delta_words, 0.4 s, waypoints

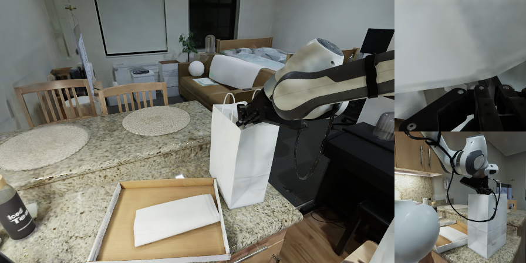R 153 335 648, -41 80 45, -91 -34 -24, 9. Camera 649, 0 49 87, 100 0 0

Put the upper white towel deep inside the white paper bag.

R left 7 down 1 away 3 tipaway 1 ccw 1 close 9
